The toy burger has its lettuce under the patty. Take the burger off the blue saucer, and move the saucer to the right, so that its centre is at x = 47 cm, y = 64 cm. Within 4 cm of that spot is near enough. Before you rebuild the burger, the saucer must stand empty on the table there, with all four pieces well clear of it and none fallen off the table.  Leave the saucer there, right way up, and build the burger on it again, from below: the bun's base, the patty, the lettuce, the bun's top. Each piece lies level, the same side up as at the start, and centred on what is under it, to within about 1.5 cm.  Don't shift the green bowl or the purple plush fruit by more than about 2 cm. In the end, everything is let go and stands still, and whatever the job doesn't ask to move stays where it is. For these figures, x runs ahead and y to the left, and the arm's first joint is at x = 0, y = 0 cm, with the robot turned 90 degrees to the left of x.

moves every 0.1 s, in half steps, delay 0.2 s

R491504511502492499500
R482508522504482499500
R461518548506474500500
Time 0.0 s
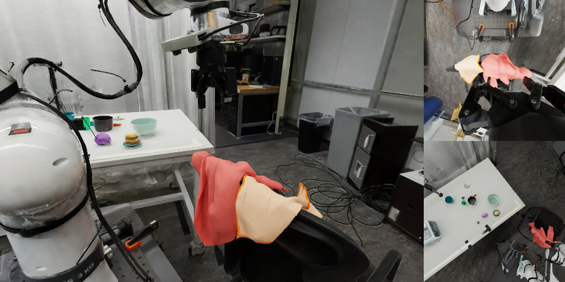C522 R502538386504600495435506576088e415454305

R442528570508470500500
R417540597510470499500
R401550617510470499500
R390554629511470501500
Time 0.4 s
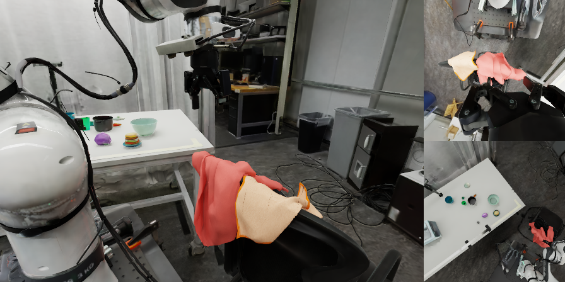C522 R496540393505600497428505569088e415454305

R385556635509470501500
R386558637509472501500
R386558638509474501500
R387556642509476503500
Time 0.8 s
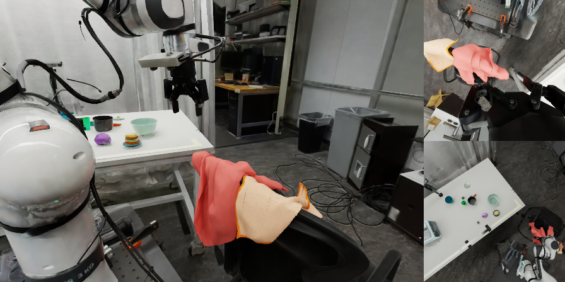C522 R478549414506600503416504553088e419453309

R389552646508476504500
R388550650508476504500
R389550654508474504500
R389552654508474504500
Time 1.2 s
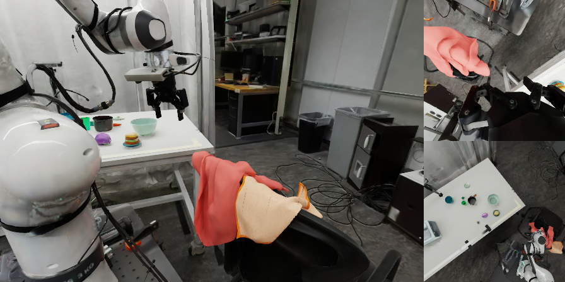C522 R463556430507599508409503542088e424451318

R392554656505474503500
R392554658505474503500
R391556660505474503500
R392556662507474502500
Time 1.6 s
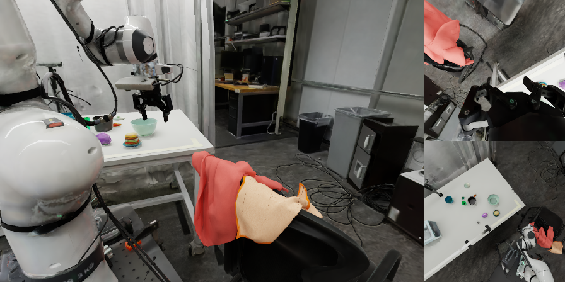C522 R443565452505599513404501527088e433452336

R390558663507474502500
R390562663507474502500
R390564663507474502500
R390570663507476502500
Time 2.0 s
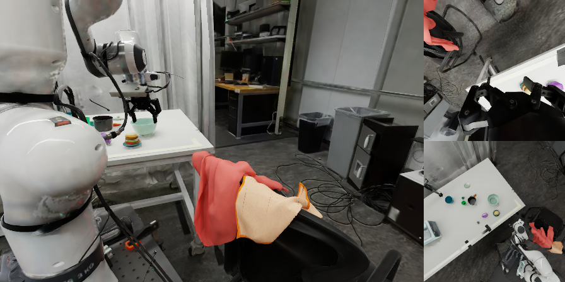C522 R429571470503599516401501514088e440458352

R393576661507476502500
R402580655504484501500
R410580648502492499500
R422574633
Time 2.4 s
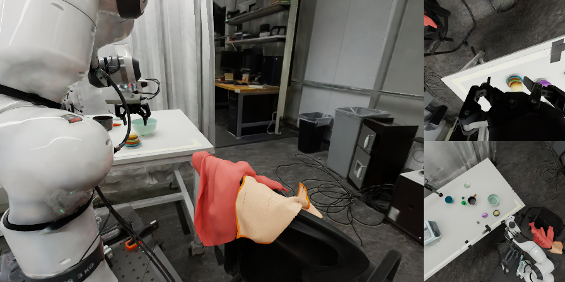C522 R409582492498598521400499498088e442472374

R433566622
R447554605
R459544590501504496500
R475532573501504496500
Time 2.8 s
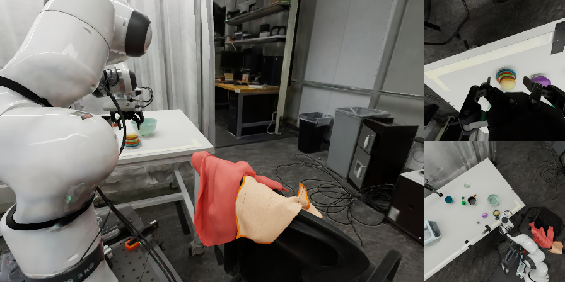C522 R396593507497598520400498495088e437488388

R484522557501504496500
R496512541500504494500
R503504529500504494500
R509500520500502494500
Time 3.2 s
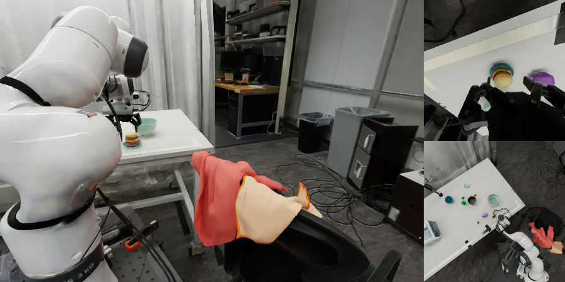C522 R391597515496598520400497496088e433498394

R509498514500502494500
R512498511500502494500
R511498507500502494500
R506498506
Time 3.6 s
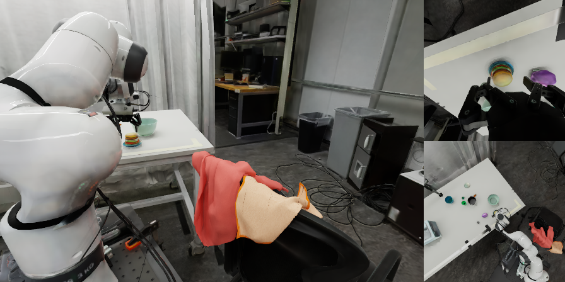C522 R391597516497598520400497496088e432500395

R504500505
hold
hold
hold
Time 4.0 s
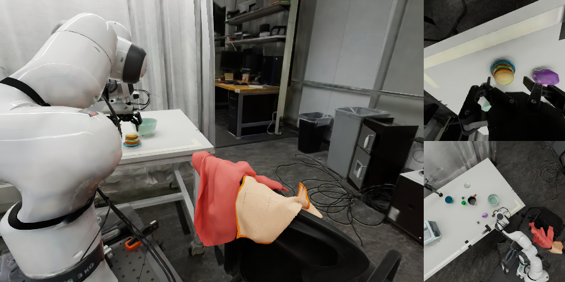C522 R392597517499598520400500497088e432501395

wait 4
R500504500
R501510502
R501516504
R500520506
R499522509
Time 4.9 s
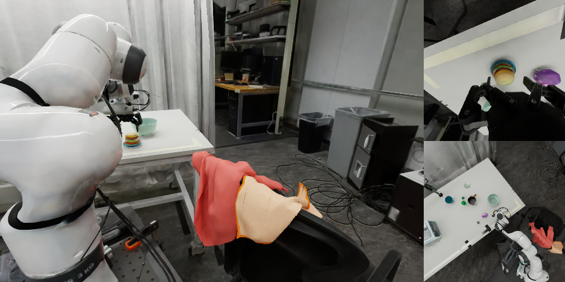C522 R392598517499598520400500497088e431502395

R499518509
R497516511
R497516511
R497518511
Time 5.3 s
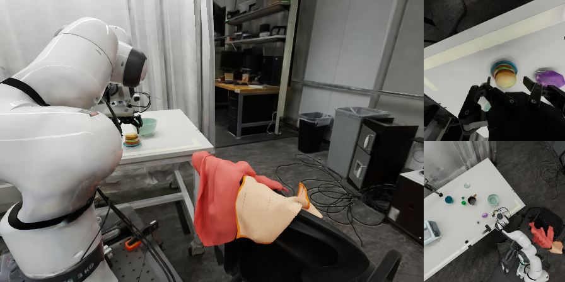C522 R393601517500598520400500498088e431504396

R497520511
R498520513
R498516513
R496516514
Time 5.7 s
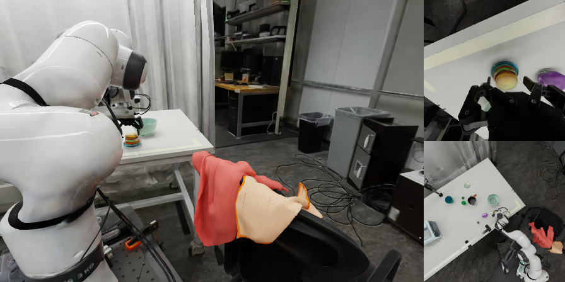C522 R393604518500598519400500498088e431506397

R496516514
R496518514
R497520516
R498520515
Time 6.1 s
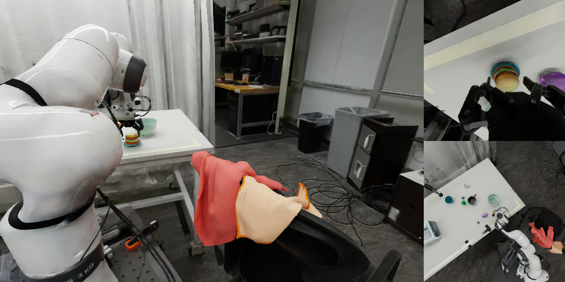C522 R393606519500598519400500498088e430508398

R498516515
R498516515
R497516516
R496518514
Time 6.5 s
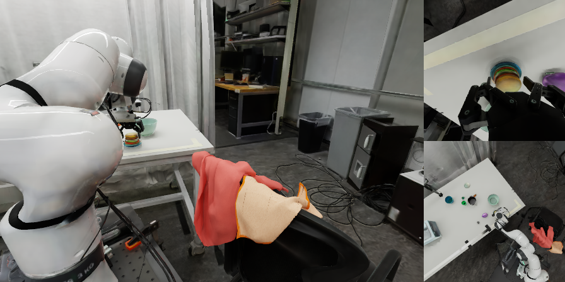C522 R393608519500598519400500499088e430510398

R496520514504496501500
R498520515504494501500
R498516515504494501500
R498516515504496501493
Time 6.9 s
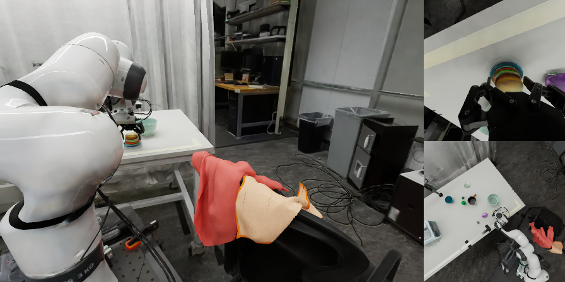C522 R393611520500598519400500499088e429513399

R497514516504494501493
R496516514504494501495
R496516514503494501500
R496516514503494501500
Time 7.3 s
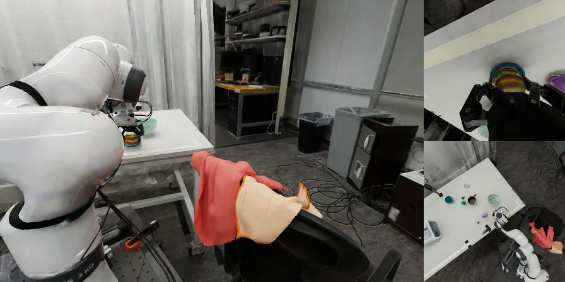C522 R393613521501598519400501499081e429515399

R496516514503494501500
R498516513503494501500
R497518511503494501500
R499522509
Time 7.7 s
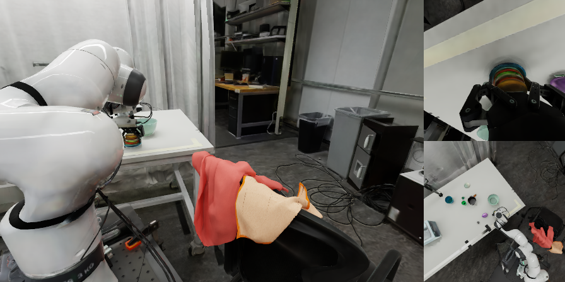C522 R393615522500598520400501499081e428517400

R498526507
R498530507
R500500500500500500500
R500500500
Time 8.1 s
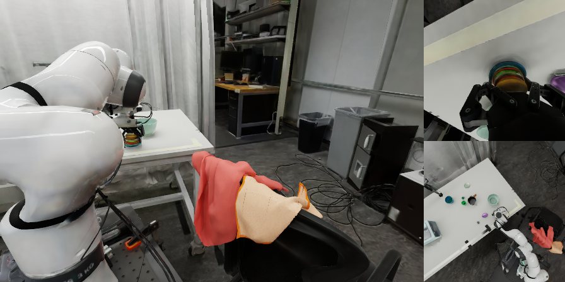C522 R393615523500598521400501499081e428518400

hold
hold
R499500498500500500460
R499498498500500500460
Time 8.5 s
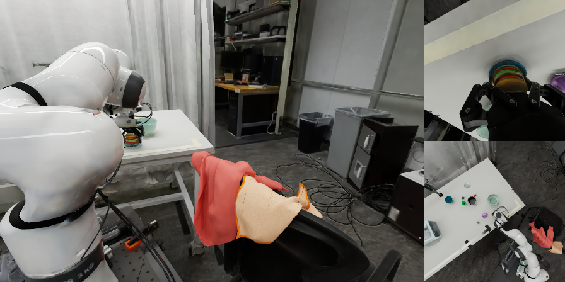C522 R393615523501598521400501499081e427519400

R501500497498500501460
R501502496498500501460
R501498496498500501460
R501496496498500501460
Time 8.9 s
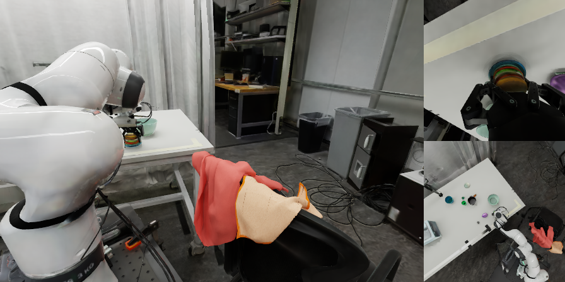C522 R393614523501598521400501499075e427519400

R501486496
R501476496
R501462496
R499448496
R497448497
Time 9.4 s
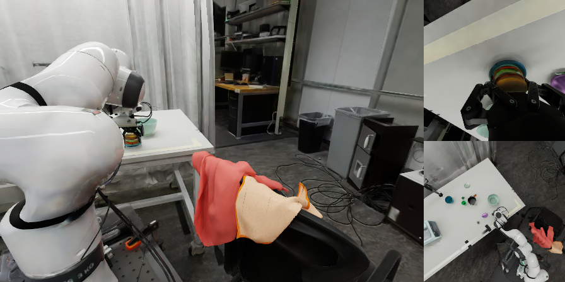C522 R393614523501598521400502499075e427518400

R496452495
R496466493
R495480491
R495488491
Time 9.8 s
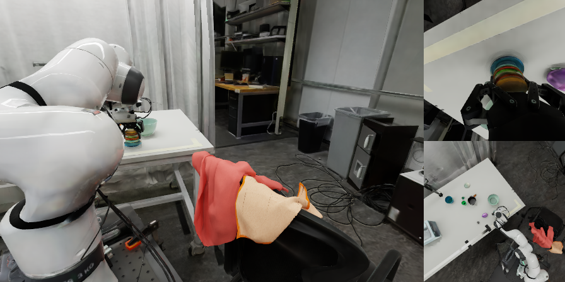C522 R393608524502598521400502500075e427516399

R493490490
R493490490
R493490492
R495490491
R497492490
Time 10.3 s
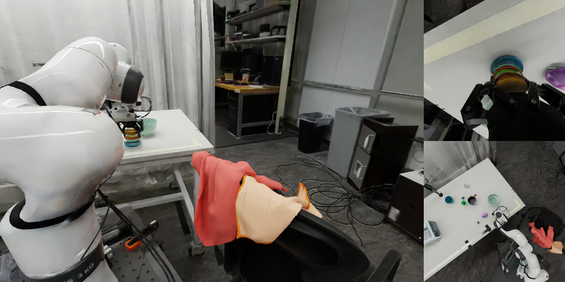C522 R393607524502598521400502500075e427515399

R500494492
R500496494
R503500497
R504502501
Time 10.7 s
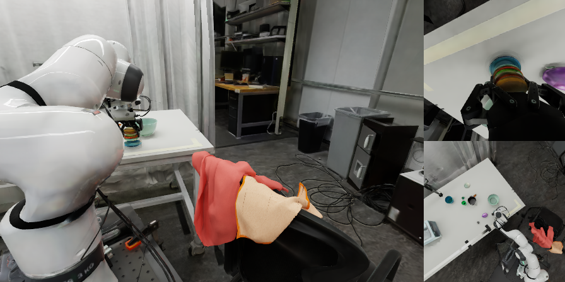C522 R392606523501598521400501500075e427514399

R503502501
hold
hold
R497500503
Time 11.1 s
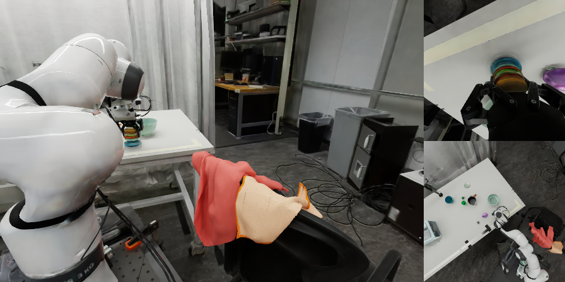C522 R393606523501598520400501499075e427513399

R497500503
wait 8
R514502504
R527502506
R564502509
R593502510503498501490
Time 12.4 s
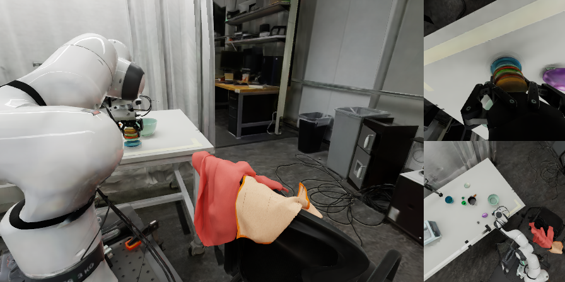C522 R394606523501598520400501499075e429513399

R631502511
R655502508
R671498505
R673496504
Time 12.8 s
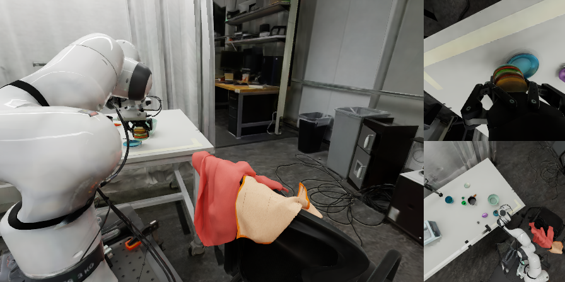C522 R412607526501598521400501499075e436513399

R667494504499498503490
R661494506
R647494508
R636496514501496502490
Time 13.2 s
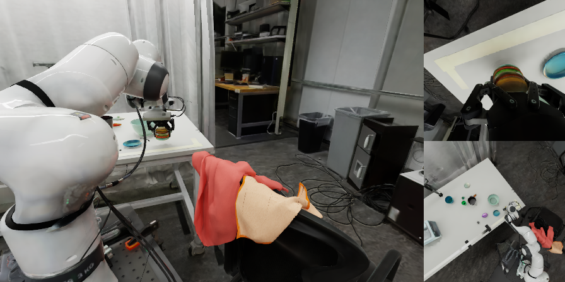C522 R440607527500598521400500499075e447513398

R612510515
R593526517
R557548516
R530562516
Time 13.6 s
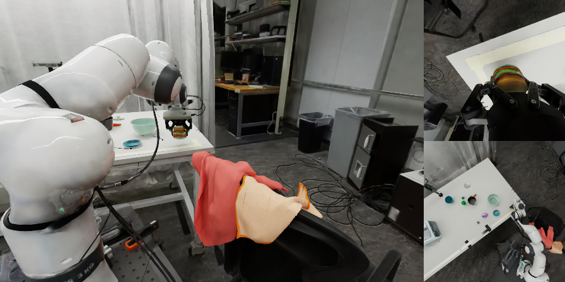C522 R459606528500598522400500497075e454515397

R507558515
R498546513
R496526514
R496510514
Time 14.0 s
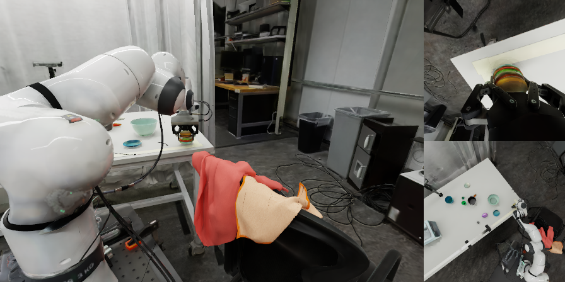C522 R465613528499598521400499497075e456522398

R497506511
R497506509
R498506507
R498504507
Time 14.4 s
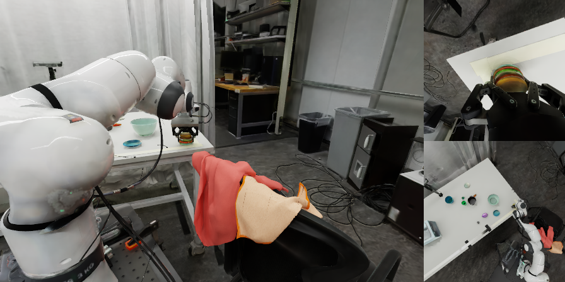C522 R465615529498598521400499497075e455525398

R497504505
R499504504
R501504502
R502504499
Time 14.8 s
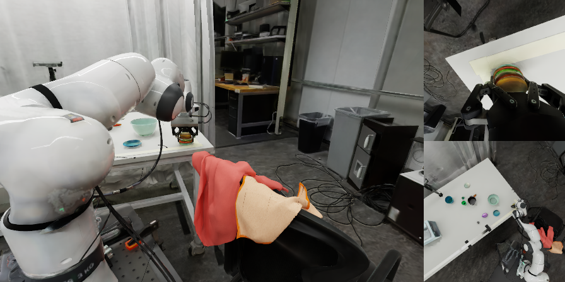C522 R465615529498598521400499497075e455526399

R504502499
R503502497
R503502497
R503502497
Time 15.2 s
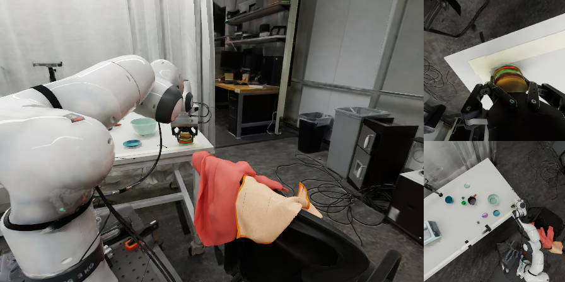C522 R464615530498598521400499497075e454527399

R503502497
R503502497
R503502497
R503502497
R503502497500500500514
R503504497500500500514
R503504497500500500514
R499500498500500500507
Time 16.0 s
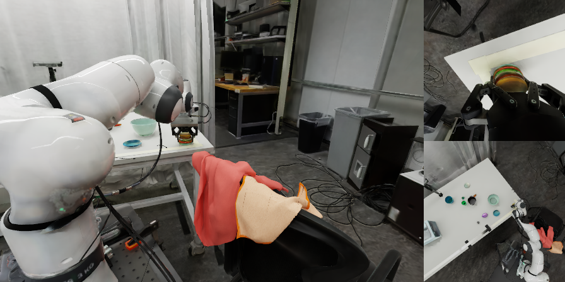C522 R464616530499598521400499497078e454527399

R496480499
R493460498
R494422489
R495390478
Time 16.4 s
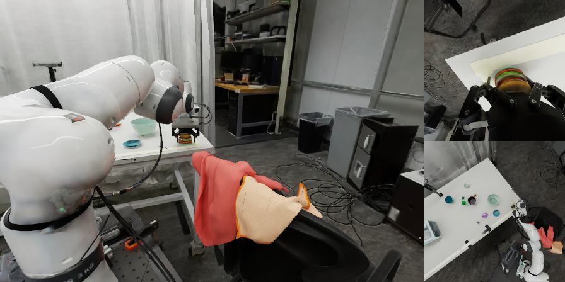C522 R465616529499598521400500497088e454526399

R468370466
R439362454
R388398451
R352436450
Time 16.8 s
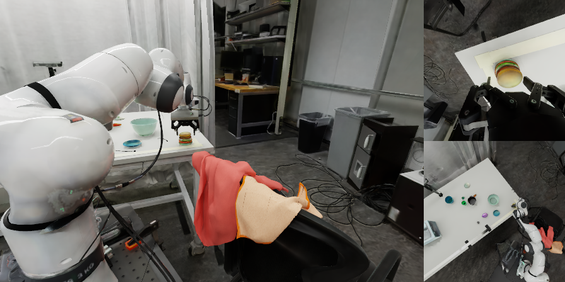C522 R465604530499597523400500496088e455518397

R330470453496504501460
R324488459497504499460
R327494464499504498460
R335490470501504497464
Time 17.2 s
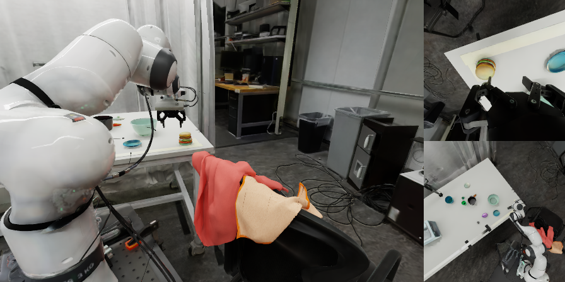C522 R444594525498598521400498496079e450504395

R344490476503504495475
R349490478502504493485
R364510482502504493495
R378530486504504492500
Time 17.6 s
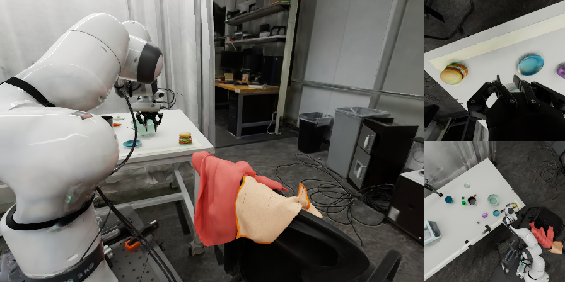C522 R417596522496598520400496496041e441501395

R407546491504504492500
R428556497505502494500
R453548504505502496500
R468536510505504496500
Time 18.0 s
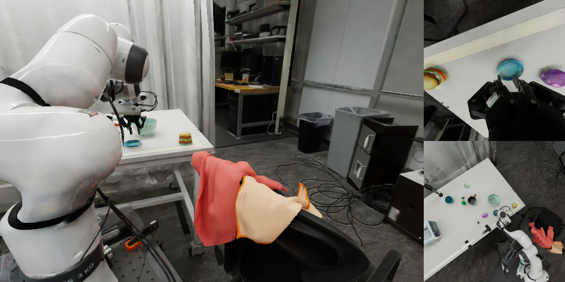C522 R397601518497598519400498496038e432503396

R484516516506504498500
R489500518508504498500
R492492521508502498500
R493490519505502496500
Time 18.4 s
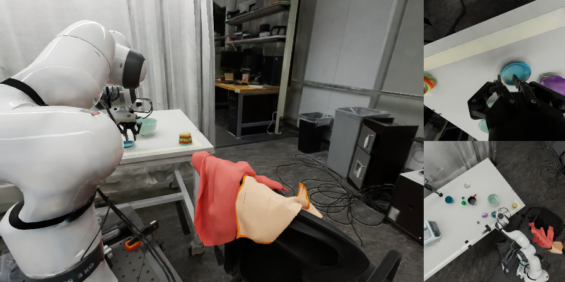C522 R393607517497598519400498496038e430505397

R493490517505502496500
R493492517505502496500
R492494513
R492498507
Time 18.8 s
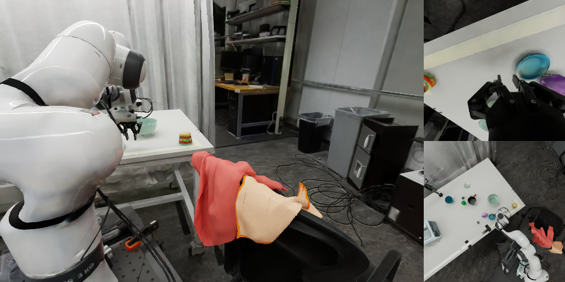C522 R394606518498598520400499496038e430506397

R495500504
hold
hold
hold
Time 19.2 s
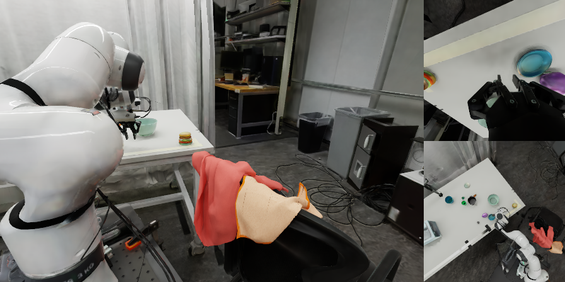C522 R392606519499598522400500497038e429507397

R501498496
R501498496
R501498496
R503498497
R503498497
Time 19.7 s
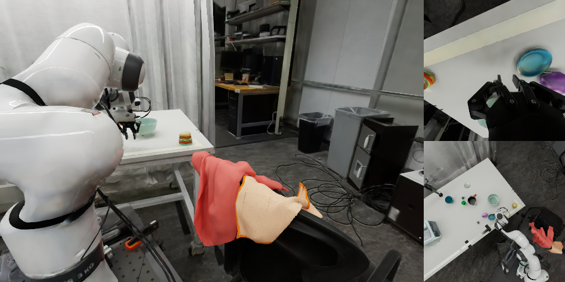C522 R392606520499598522400500497038e429507397

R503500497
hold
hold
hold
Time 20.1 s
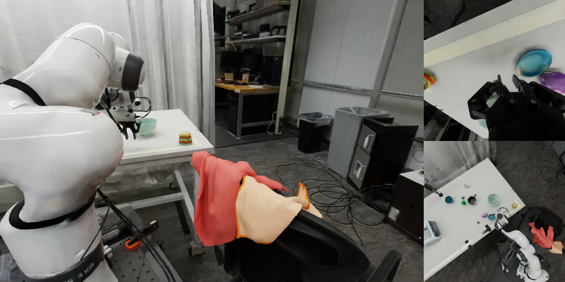C522 R393606519499598521400500497038e429507397

hold
R493500492
R486502488
R468504477
R451506465
R447516464
R450526468
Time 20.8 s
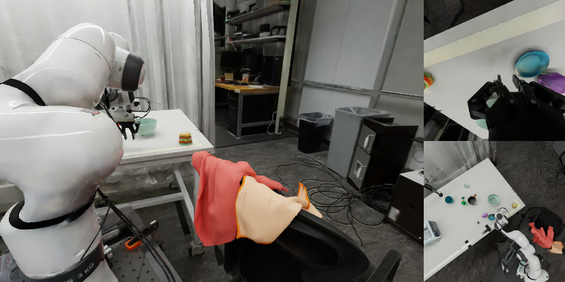C522 R390607518498598521400499497038e429507397

R467530481
R486534494
R499530503
R503528510
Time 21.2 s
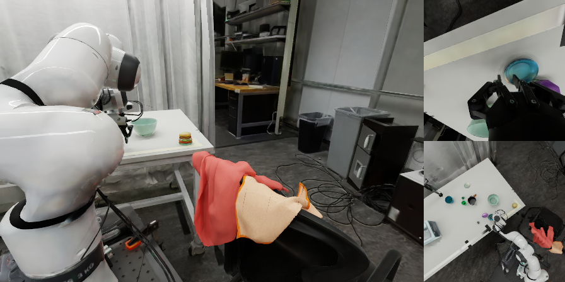C522 R382611513498598519400499496038e426507397

R501520510506502498500
R499512511506502500500
R506506511506502500500
R512502513506502498500
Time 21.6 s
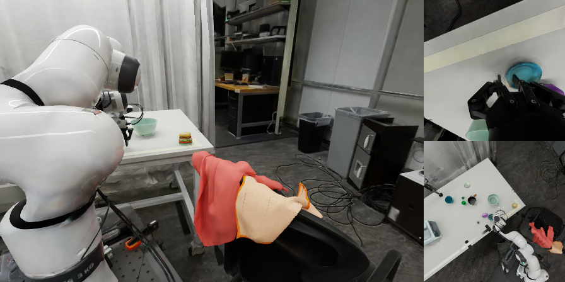C522 R383614513498598519400499496038e426508397

R531504513
R547502515
R570502516
R586500515
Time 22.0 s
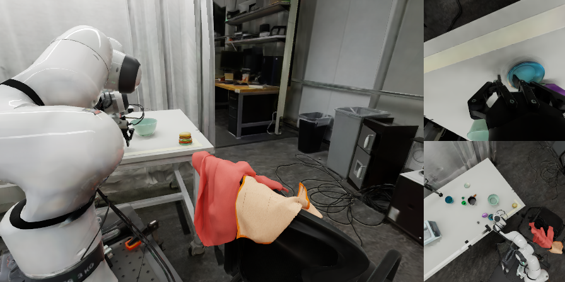C522 R385614514499598519400500497038e427509397

R600502513
R605502509
R604500505
R601496502
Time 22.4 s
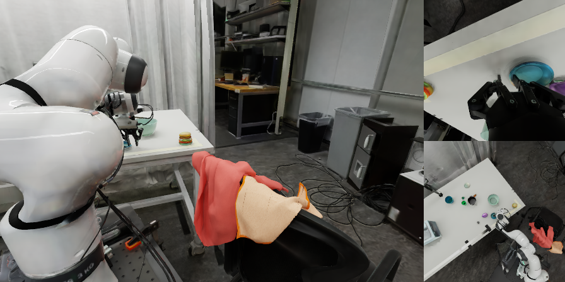C522 R399615517500598520400500499038e432508398

R597494501
R596494499
R596496497
R594496498501496504500
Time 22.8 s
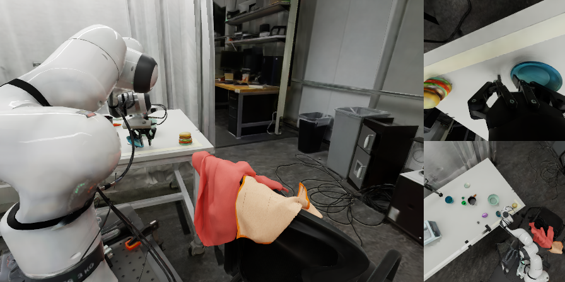C522 R414615519501598521400501499038e438508398

R586496500502496506500
R580496500502496506500
R565498501502496506500
R554498500502496506500
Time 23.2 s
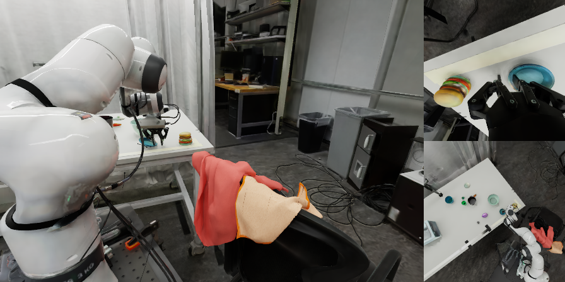C522 R430615520502598521400502499038e445508397

R535500499502496506500
R521500500502496506500
R506500500502496506500
R498500501502496506500
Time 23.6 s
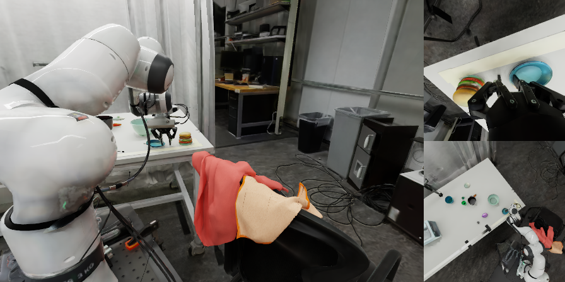C522 R440614520501598521400502499038e449508396

R494500500502496506500
R492500500
R492500500
R494502500
